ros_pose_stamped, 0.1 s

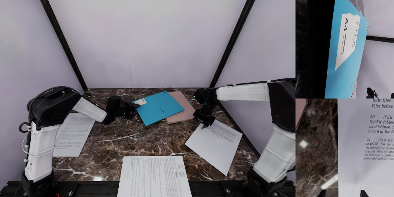R 311 -309 29, 0 0 -100, -71 -70 0, 37. L 435 70 52, 56 -74 -37, 26 -27 93, 45. Camera -87 1 582, 76 0 -64, 0 -100 -1
right_pose: {position: {x: 0.3106, y: -0.3088, z: 0.0292}, orientation: {x: 0.923, y: -0.385, z: -0.001, w: 0.000}}
right_gripper: {position: 0.0367}
left_pose: {position: {x: 0.4350, y: 0.0701, z: 0.0519}, orientation: {x: 0.778, y: 0.279, z: 0.166, w: 0.538}}
left_gripper: {position: 0.0454}

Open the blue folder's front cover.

right_pose: {position: {x: 0.3082, y: -0.3049, z: 0.0594}, orientation: {x: 0.930, y: -0.368, z: -0.002, w: 0.002}}
right_gripper: {position: 0.0380}
left_pose: {position: {x: 0.4282, y: 0.0786, z: 0.0607}, orientation: {x: 0.698, y: 0.401, z: 0.204, w: 0.557}}
left_gripper: {position: 0.0004}
